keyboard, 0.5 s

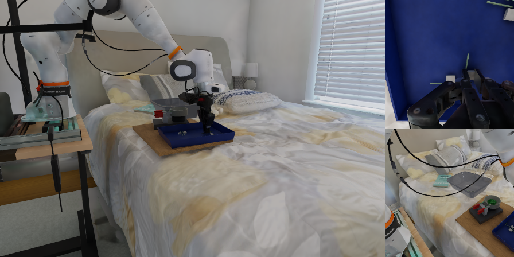R 62 292 1090, 7 100 4, -37 -1 93, 16. Camera 344, 0 25 97, 100 0 0

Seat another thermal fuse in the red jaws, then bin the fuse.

> a35 r42 w6 k1 q13 x16
